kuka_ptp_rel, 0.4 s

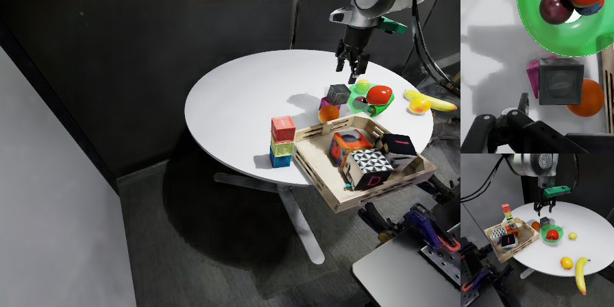R joints -25 33 17 -105 -12 136 -71, 640 -102 151, 1 0 -100, -94 34 0, 88. Camera 144 540 546, 66 -25 -71, -43 -90 -8

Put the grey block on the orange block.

PTP_REL {A1 -0.47, A2 0.09, A3 0.47, A4 -0.06, A5 -0.39, A6 0.00, A7 0.22}
GRIP(88.0)
